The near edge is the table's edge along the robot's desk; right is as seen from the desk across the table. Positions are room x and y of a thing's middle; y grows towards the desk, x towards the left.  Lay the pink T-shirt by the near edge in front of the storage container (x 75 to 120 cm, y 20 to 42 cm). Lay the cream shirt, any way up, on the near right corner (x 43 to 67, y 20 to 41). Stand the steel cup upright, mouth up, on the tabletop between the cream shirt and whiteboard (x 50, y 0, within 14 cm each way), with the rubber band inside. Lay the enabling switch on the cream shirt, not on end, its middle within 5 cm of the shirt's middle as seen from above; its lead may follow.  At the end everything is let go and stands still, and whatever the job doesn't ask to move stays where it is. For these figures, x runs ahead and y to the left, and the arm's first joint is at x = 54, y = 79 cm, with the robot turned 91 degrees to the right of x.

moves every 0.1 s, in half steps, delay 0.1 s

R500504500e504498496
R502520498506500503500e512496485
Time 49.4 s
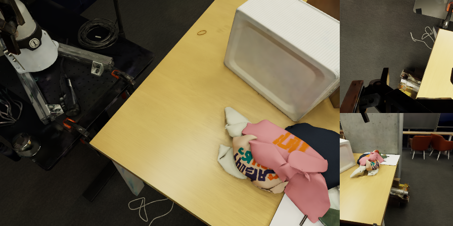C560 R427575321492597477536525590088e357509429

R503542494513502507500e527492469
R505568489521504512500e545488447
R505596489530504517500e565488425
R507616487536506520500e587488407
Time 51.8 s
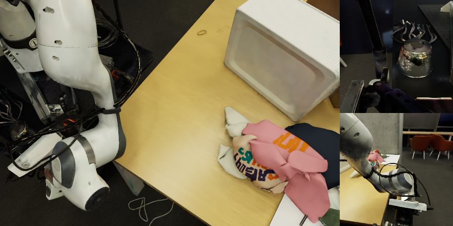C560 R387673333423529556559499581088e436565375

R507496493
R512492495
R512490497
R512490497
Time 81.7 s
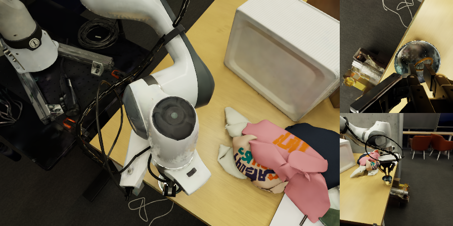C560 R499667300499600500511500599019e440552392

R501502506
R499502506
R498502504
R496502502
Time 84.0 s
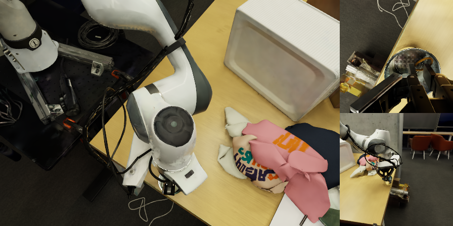C560 R499676303499600502512499599018e442556391

R518514478
R516516478
R516516478
R512516481
R509512485
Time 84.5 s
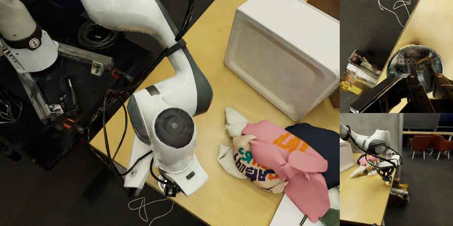C560 R500677302500600501512499599018e442557390

R505508491
R504502498
hold
R500496504
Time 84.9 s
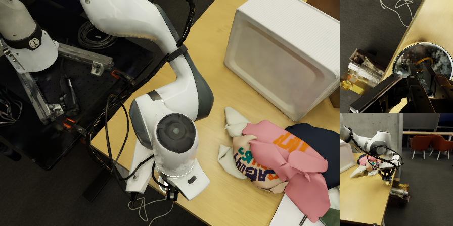C560 R501679300500600500512500599018e443560389

R498496504
R496496504
R496496504
R496496504
R496496504
R496496504
R496496504
R496496504500498500514
R496496504500498500510
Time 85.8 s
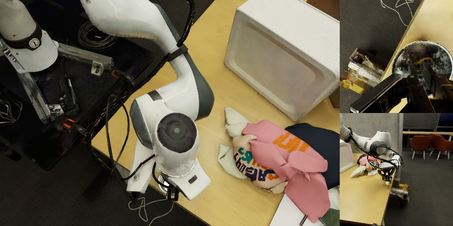C560 R501679300500600500511500599018e443560389

R496496504500500500510
R496498504
R496498502
R496500502
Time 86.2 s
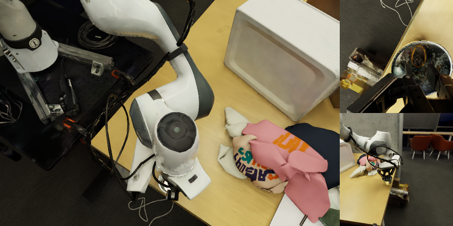C560 R501678300500600500511500599028e442559389

hold
hold
hold
hold
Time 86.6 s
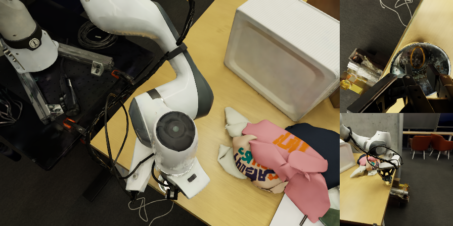C560 R501678301500600500511500599028e442559390

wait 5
R500466498
R500434498
R506402503500500500539
R510382515504500502539
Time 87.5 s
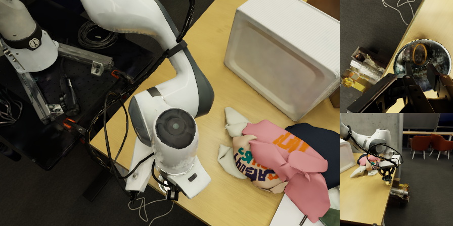C560 R502674299501600498511501599029e442557390

R523370530504500504538
R534364537505500506529
R549362543503502508520
R559362544503502508511
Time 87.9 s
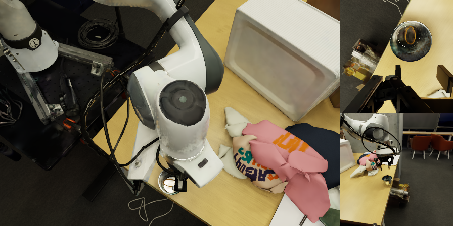C560 R507656302504600499510500599060e439549394

R541404528501502508500
R519446512501502508500
R498484498499502510500
R489502491499502512500
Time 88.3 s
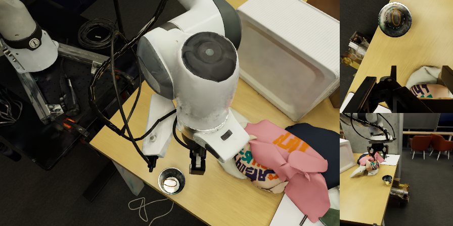C560 R515640308505600501510499600068e437544397

R489506491499502512500
R489504491499502510500
R495504488499502508500
R501502490
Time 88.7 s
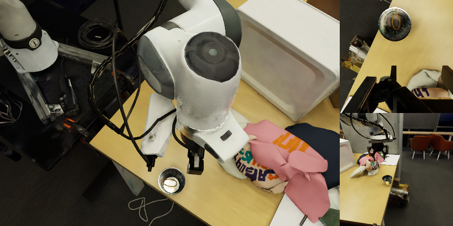C560 R513641308502600501510499599068e437544397

R503502494
R506502495
R504500500
hold
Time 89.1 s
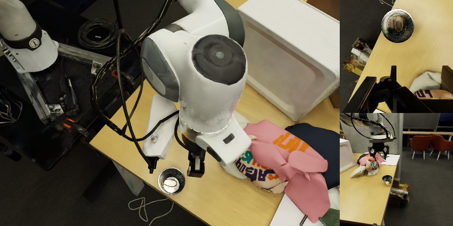C560 R513641306500600500511500599068e438546396

hold
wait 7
R502500504500502498500e498496502
R512502501498508496500e498496502
R528506499491516491500e498494504
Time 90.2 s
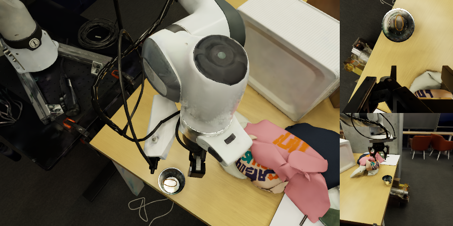C560 R514641306500600500511500599068e438547395

R548510497486526485500e498494504
R566512497482534480500e497492506
R577512502479542474500e497490508
R587508507481546468500e495486513
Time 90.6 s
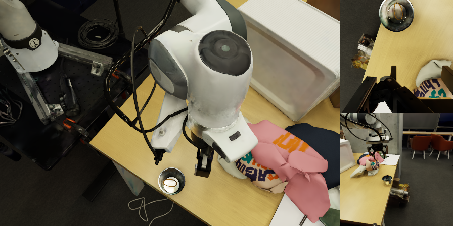C560 R521642306505600493524505597068e439547396

R592500517482548462500e493482513
R595492526484550457500e491480515
R594484535487550453500e491478515
R591476543491548451500e490476515
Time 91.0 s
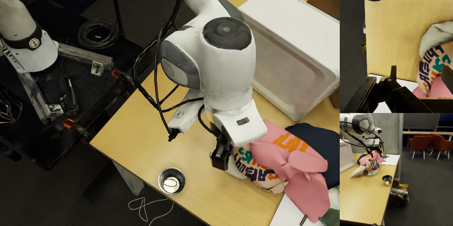C560 R537642308521596480549507587068e439547397

R583472548497542452500e489478513
R571470549499538456500e489478511
R555470545502532460500e489480509
R538476536503524468500e489480509
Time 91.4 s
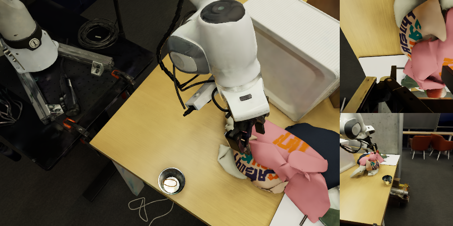C560 R553638315538588472566495575068e439546398

R517486526502516478500e491482507
R499494512501510488500e490484505
R488502503499506494500
R484504500
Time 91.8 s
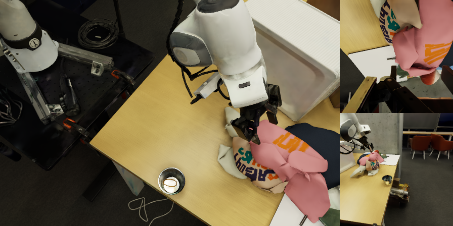C560 R559635319546584470571486569068e439545399

R482506500
R482508502
R482508502
R484506502
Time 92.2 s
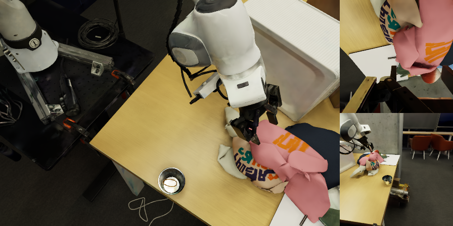C560 R559635319546583469572485568068e438544399

R490504501
R494500501
hold
hold
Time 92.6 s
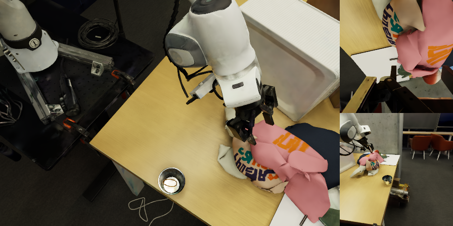C560 R557635319546583469572486568068e438543399

hold
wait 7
R513524489
R524546479500502502500
R531562471
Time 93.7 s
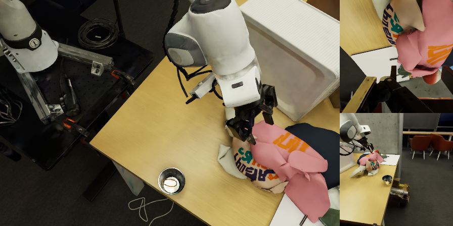C560 R557636319546583469572486568068e438544399

R540570464500504500500
R545568465
R547560467
R549554471
